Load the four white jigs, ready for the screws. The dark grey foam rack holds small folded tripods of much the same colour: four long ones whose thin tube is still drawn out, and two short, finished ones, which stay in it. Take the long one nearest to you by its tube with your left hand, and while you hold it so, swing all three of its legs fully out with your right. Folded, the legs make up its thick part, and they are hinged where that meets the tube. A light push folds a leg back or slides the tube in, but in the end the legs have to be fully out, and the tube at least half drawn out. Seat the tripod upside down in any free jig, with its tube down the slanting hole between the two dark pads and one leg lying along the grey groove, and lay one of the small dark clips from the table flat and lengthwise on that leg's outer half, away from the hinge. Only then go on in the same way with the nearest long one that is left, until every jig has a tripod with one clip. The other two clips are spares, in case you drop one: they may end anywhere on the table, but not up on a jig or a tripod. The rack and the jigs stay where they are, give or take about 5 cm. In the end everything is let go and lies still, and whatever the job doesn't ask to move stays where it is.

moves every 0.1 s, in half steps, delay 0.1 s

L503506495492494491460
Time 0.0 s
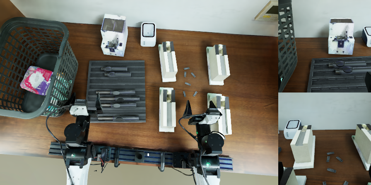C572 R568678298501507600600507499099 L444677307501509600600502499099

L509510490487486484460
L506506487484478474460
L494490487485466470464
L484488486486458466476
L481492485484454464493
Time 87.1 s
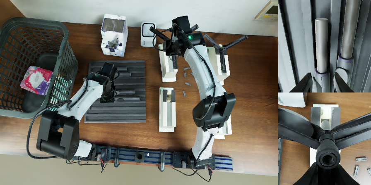C572 R544681364498589545600499506019 L465711312502600506498494600024

R498536502494500499490
R496536503494500499490
R498536502494500499490
R498536502494500499490
R498536502494500499490
R498536502494500499490
R497540507494500499490
R498542511494500499490
R498540511494500499490
R498536511
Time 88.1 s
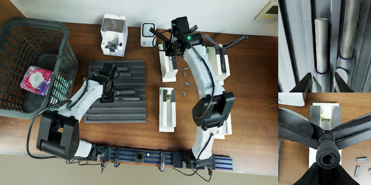C572 R544684364498590543600499506019 L465711312502600506498494600024

R498532512
R498530512
R499528508
R501526504
R500524502
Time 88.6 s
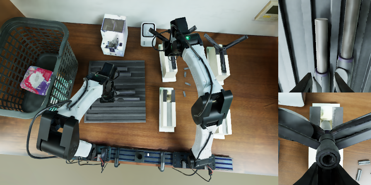C572 R543686366498590544600499506019 L465711312502600506498494600024

R500524502
R500524502
R500522502
R500514500
R500504500
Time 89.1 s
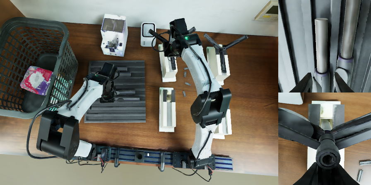C572 R543689366499591542600499506019 L465711312502600506498494600024

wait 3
R499504504
R499510506
R499514508498498500490
R499518506
R499516508
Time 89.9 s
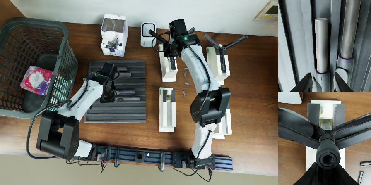C572 R544692367499591541600499505019 L465711312502600506498494600024

R498510511
R498508511
R498510512
R498508512500498500490
R498510512
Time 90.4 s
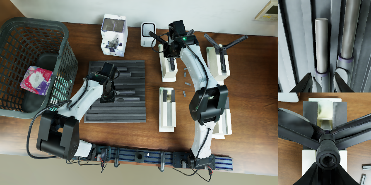C572 R544695368499592540600499505019 L465711312502600506498494600024

R496508513
R496504515
R496498513
R494502515500498502490
R494508515
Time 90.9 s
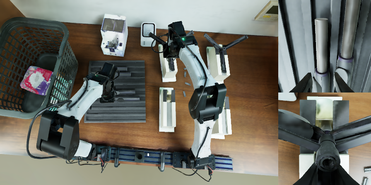C572 R544697369499592540600499505019 L465711312502600506498494600024

R496506513
R497506505
R497506505
R497506505
R497506505
R497508505
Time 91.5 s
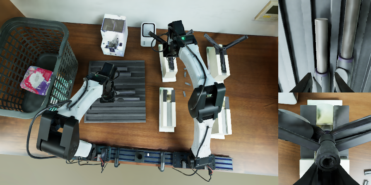C572 R544697370499592540600499505019 L465711312502600506498494600024

R497506505
R496506503
R498506500
R498506498
R498506498
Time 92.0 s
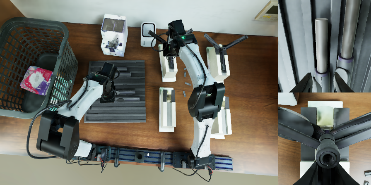C572 R543697371499592540600499505019 L465711312502600506498494600024

R498506498
R498506498
R498506498
R498506498
R498506498
R498506498
R498506498498500500514
R498506498498500500514
R500506498500500500511
R497506496
R499506492
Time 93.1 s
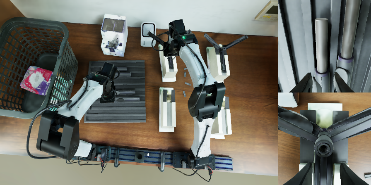C572 R544697372498591541600500506031 L465711312502600506498494600024

R498506490
R501482492502500498500
R503458491506500499500
R502424489508498499500
R504392489510494498500
R514386471514490500509
R519386469522488500509
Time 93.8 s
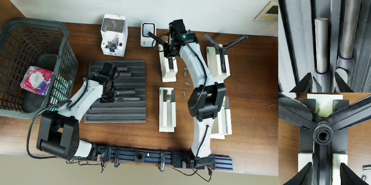C572 R544695368498593537600499508035 L465711312502600506498494600024

R527406445520486501500
R537416439520488501500
R542432434520488499500
R541444430518486499500
R529442453516490499500
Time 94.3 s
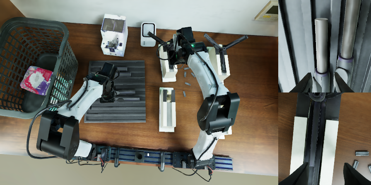C572 R550694355495592538599499516039 L465711312502600506498494600024

R529444453518490499500
R530448448520488499500
R530450447516490499500
R532450448518490499500
R534456446520488499500
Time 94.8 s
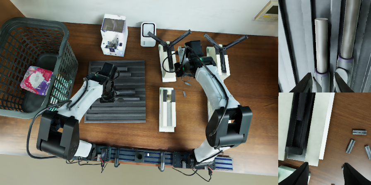C572 R555696343493592538597498522039 L465711312502600506498494600024

R533460442518488499500
R533466444518486497500
R532474446518486497500
R528478449516486497500
R524494460516484497500
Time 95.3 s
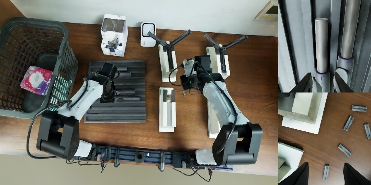C572 R562701328491592537596498529039 L465711312502600506498494600024

R518506473518484497500
R515512477516484497500
R508510487512488498500
R504500499512490498500
R501496508512494498500
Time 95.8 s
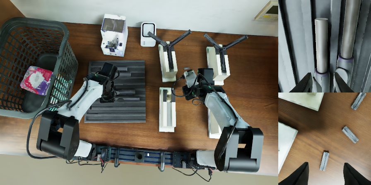C572 R565711322488592538593497537039 L465711312502600506498494600024

R503500508508496499500
R505498507506498499500
R505496505
R505492507506500499500
R503494506
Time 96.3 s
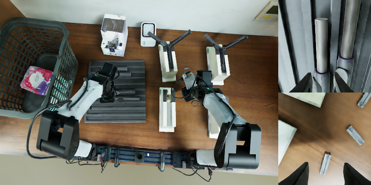C572 R564715321487592537592497539039 L465711312502600506498494600024

R503494508504500499500
R503494508504500499500
R503492508504500499500
R504486512506500501500
R504480512508500501500
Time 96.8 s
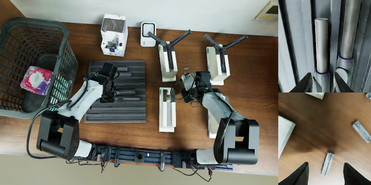C572 R564719320487593533592498540039 L465711312502600506498494600024

R504476513510500500500
R504474513510502500500
R506474513510502500500
R506474513508502499500
R504476512508502499500
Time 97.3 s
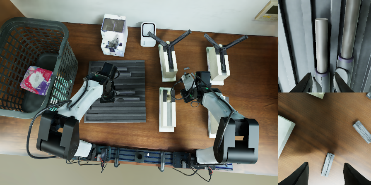C572 R565719320487593534592499540039 L465711312502600506498494600024

R502476512508500499500
R502476512508500499500
R502480510506500499500
R501488508
R501494506
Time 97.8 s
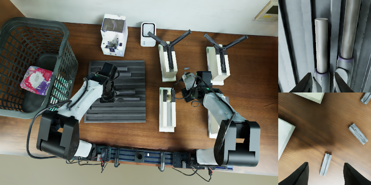C572 R565716321487592536592498540039 L465711312502600506498494600024

R501494506
R501494506
R501494506
R501496504
hold
hold
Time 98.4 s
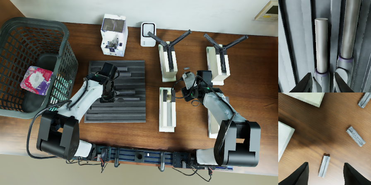C572 R565716322487592537592497540039 L465711312502600506498494600024

hold
R503520495492508503500
R505540493487514506500
R504550487483514505500
R501558484481510505500
R501556482482506503500
R501556482482506503500
R499544484486506502500
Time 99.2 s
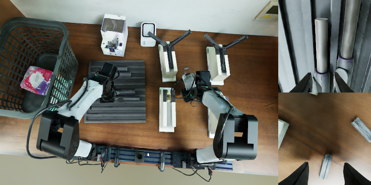C572 R565722320487595530593502536039 L465711312502600506498494600024

R500532490490504502500
R501524492492504501460
R501524492492504501460
R501524492492504501485
R501524492492504501492
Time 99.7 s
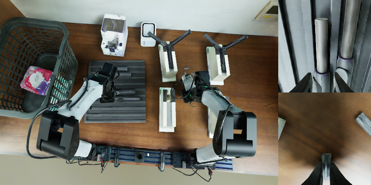C572 R565723320487595529593502536008 L465711312502600506498494600024

R501524492492504501492
R498524490494502501492
R500490502504502501492
R502456514514502500492
R501424518516506499492
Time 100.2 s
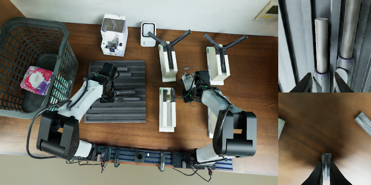C572 R565723320487595529594503535008 L465711312502600506498494600024

R501392520516510499492
R502376522514514500492
R500374524514516500492
R491384534512518500492
R481390544510520500492
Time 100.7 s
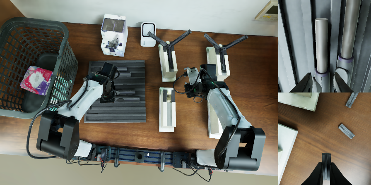C572 R566702324489593534596502527008 L465711312502600506498494600024

R465412556508518501492
R456434564508518499492
R462468551502516500492
R461490547498518498492
R460492553498518498492
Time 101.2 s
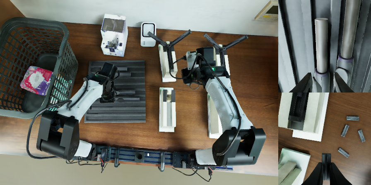C572 R559688336491591540598502519008 L465711312502600506498494600024

R462490551500514498492
R460490553500514498492
R458488555500516498492
R460490553500514498492
R463498545500512498492
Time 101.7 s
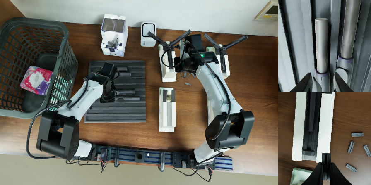C572 R550686348493591541599502511008 L465711312502600506498494600024

R470504539498512498492
R471506533498510498492
R477518522497508496492
R484524513497506496492
R489526508495504497492
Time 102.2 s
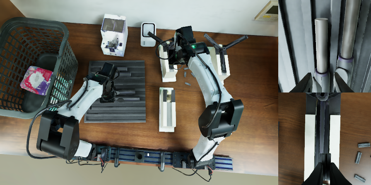C572 R546687354495592540600502506008 L465711312502600506498494600024

R491520508
R491518506
R490516504499500496492
R490520502
R492526501497500494492
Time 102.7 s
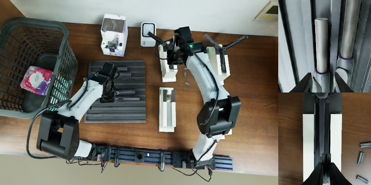C572 R546689355496592539600502505008 L465711312502600506498494600024

R492526499497500494492
R491524497495500495492
R491518495
R491516497
R491512497
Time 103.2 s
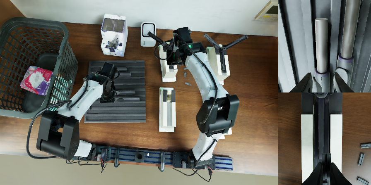C572 R546691356497593538600502505008 L465711312502600506498494600024

R491512497
R493512497
R498508498
R500506498
R500504498
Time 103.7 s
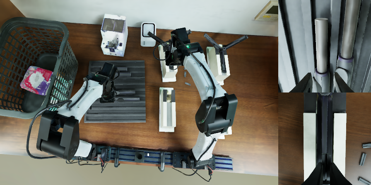C572 R545692355498593537600500505008 L465711312502600506498494600024

R500504498
R500504498
R500504498
R500504498
R500504498
R500504498
R500504498
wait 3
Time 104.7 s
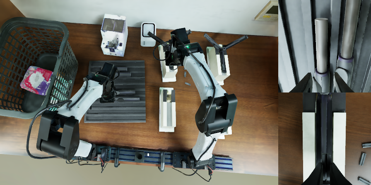C572 R545693355498593537600500505008 L465711312502600506498494600024

hold
R498506498
R498512498498500500492
R497516496
R495516497496500501492
R495516497
R497510496
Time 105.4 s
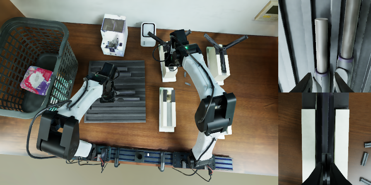C572 R544696355498594535600500505008 L465711312502600506498494600024

R498504498
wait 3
R498504500498500500492
R498508500
R498510500496500501492
R498512500
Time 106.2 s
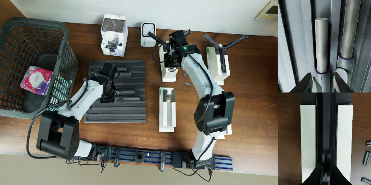C572 R544697354499594534600500505008 L465711312502600506498494600024

R498510500
R498508500
R500508500496500501514 L500512502496502501500
R498508500498500500505 L501524504492502503500
R498488502502500500500 L501532504490502504500
R498468502506500501500 L503528508494502503500
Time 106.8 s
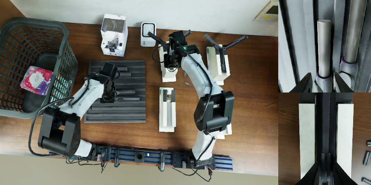C572 R544698354499594534600499505013 L465714311500600501498499600024

R498466502507500503500 L504512510
R498454500509500503500 L504508510500500500500
R500442498511500504500 L503508508
R500434498513500504500 L503510508498502500500
R499428496515500504500 L503510506
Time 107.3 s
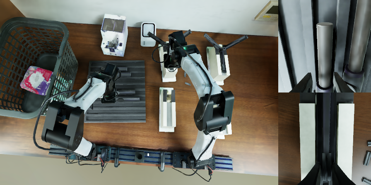C572 R544698354499594534600499505013 L465717311500600499498501600024

R499428496515500504500 L503506506
R499432494515500504500 L503504508
R501436492513500504500 L503506508500500500500
R500438488513500504500 L503510506
R500438488513500504500 L501510506498500500500
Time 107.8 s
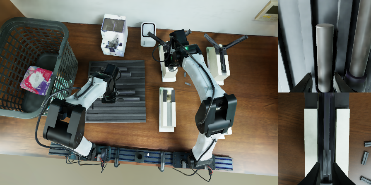C572 R544693354498593537600500505013 L465719311499600498498502600024

R500442490512500502500 L501508506
R501448492511498502500 L503506506
R501454494509498503500 L501506506
R501458494509500503500 L501506506
R501458494509500503500 L501506506
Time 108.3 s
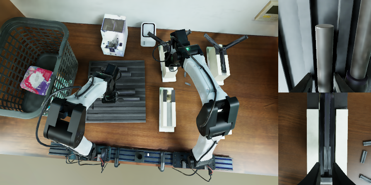C572 R544691354498592539600500505013 L465719312499600498498502600024

R501458494509500503500 L501506506
R501462496509500503500 L501506506
R501476496 L501506506
R501494496 L501506506
R502506498 L501506506
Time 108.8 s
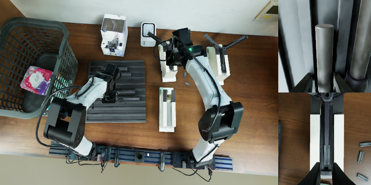C572 R544685353497590543600501505013 L465719312499600498498502600024

R502506500 L501506506
R502504500 L501506506
L501506506
L501506506
L501506506
L501506506
R497474492495496507486 L501508506
R493444485490492516486 L501510506
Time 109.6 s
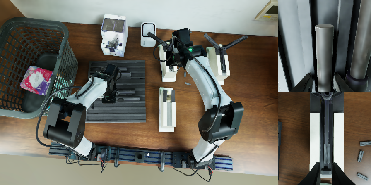C572 R544686351497592540600501505001 L465719312499600498498502600024

R489438498499492516500 L501510504
R476430500506490521500 L501510504498502500476
R467442473498488525500 L501510504498502500476
R462434466498488525500 L502510510500500502485
R453422461503486528500 L502490510506500499485
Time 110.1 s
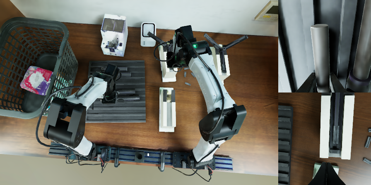C572 R541679344486594530599512508000 L465719311500600497498503600015

R446420456503486530500 L502470510512500498485
R448428454503488528500 L502458512513502496490
R441434449501488528500 L506438509516502485490
R436440442497486529500 L510420509518502477490
R440448443494488527500 L513420504514504473490
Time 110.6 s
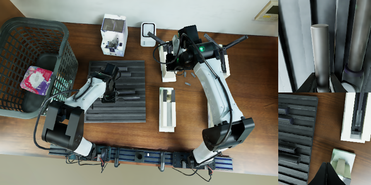C572 R533668334470592527595527514000 L466714312503600501499499600015

R442452441492488528500 L514430502509504466490
R441454435490488528500 L518438501506506463490
R443456436490488528500 L521440505506506461490
R441456435490488528500 L527436506505506459490
R440456431488488528500 L529434505505506457490
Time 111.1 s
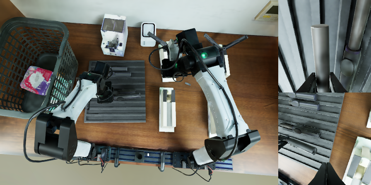C572 R524660323456587521589541518000 L467707309522598499499501600015

R445460434488490526500 L527434506507506458490
R441462435488488528500 L527432506509508456490
R441468439488488528500 L527430506509508456490
R444474442486488527500 L528432508509508458490
R448486456488490524500 L528432508509506456490
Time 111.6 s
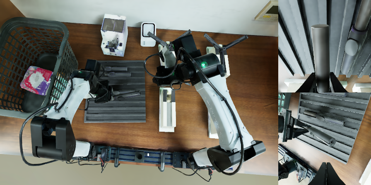C572 R514654311443581512581554521000 L470701308543590495501505600015

R452496469489492522500 L527432506509506458490
R456500479491492520500 L525436506508506460490
R465498483493494517500 L521442507509506466490
R469498487496494515500 L518448509509504470490
R472500490498494512500 L515456508508502474490
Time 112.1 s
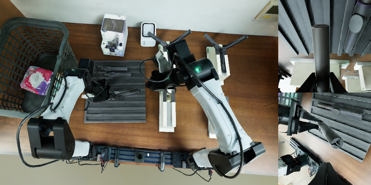C572 R509656308436576506576562520000 L473695307558581493505505600015

R474500490498494511500 L515458508506502477490
R476500492498494511500 L515458508506502477490
R477500494498494511500 L513460508506502477490
R479498493498496511500 L511464508505500479490
R481496495497496509500 L508470509505500483490
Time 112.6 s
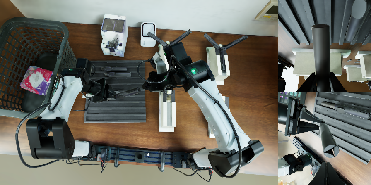C572 R506658307433574504573565520000 L474692307566575492507505600015

R485494494497496507500 L508472511506500487490
R487492494499496506500 L506474511506498489490
R487492496501496506500 L506476509505498491490
R487494496501496506500 L504478510505498491490
R489494498 L503480508503498493490
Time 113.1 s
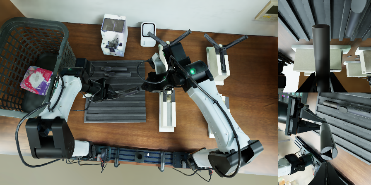C572 R505657307432573503572566520000 L475690307568573493507503600015

R495496497 L503486506503500495490
L502492502
L500496500
hold
hold
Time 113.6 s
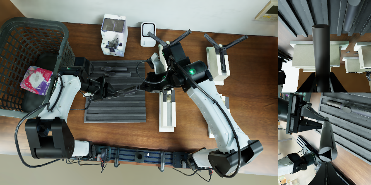C572 R504657306431572502571567521000 L475689308570571494507502600015

hold
R500500500524476498500
R500500500548452498500
R497504505554446497514
R495506507552448498508
R494508511544454497500
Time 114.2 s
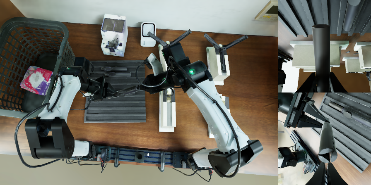C572 R503657307430572503564560548009 L475689308570571494507502600015

R492512511540458498500
R488518512528470497500
R484524511516482497500
R483532507505490495500
R485536505499494494500
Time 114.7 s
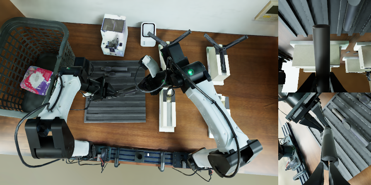C572 R501657307429570504553550568006 L475689308570571494507502600015

R485538507497498494500
R485540510497498494500
R492538511495500493500
R496532511495502493500
R492530515495502493500
